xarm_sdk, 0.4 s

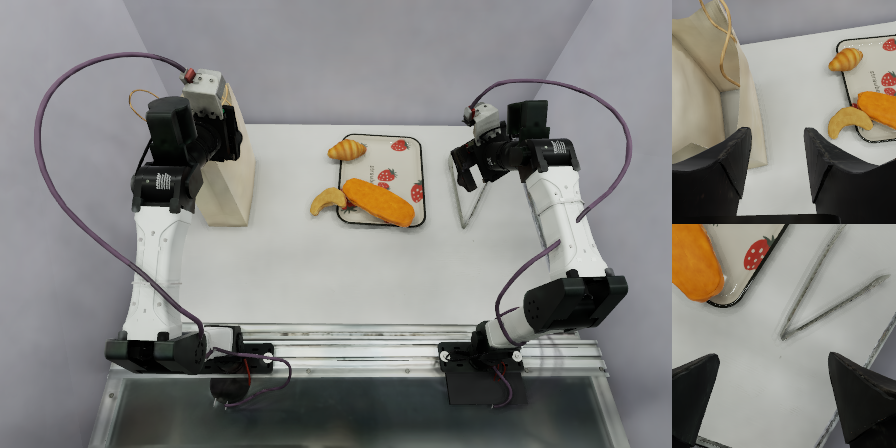R 371 -277 276, 62 21 -76, 49 -86 17, 87. L 366 273 400, 92 -17 -36, -18 -98 1, 40. Camera -168 64 963, 50 -1 -87, -1 -100 1
right.set_servo_cartesian([371.4, -277.3, 275.5, 167.5, -39.0, 37.8])
right.set_gripper_position(850)
left.set_servo_cartesian([365.7, 272.7, 399.9, 177.8, -69.1, -8.3])
left.set_gripper_position(393)

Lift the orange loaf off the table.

right.set_servo_cartesian([378.6, -235.3, 208.6, 168.7, -24.1, 44.4])
left.set_servo_cartesian([335.7, 238.9, 377.3, 161.9, -58.7, 5.0])
